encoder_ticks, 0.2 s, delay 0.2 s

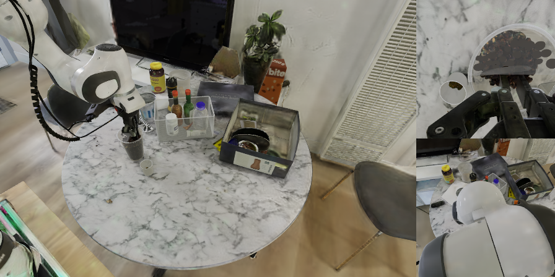R joints 37 19 -21 -137 15 157 59, 492 117 118, 2 0 -100, 84 55 1, 16. Camera 131 -473 735, 59 41 -70, 59 -81 3
2464,2266,1807,494,2224,3835,2718,16

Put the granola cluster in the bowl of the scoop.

2478,2244,1791,489,2206,3818,2732,17
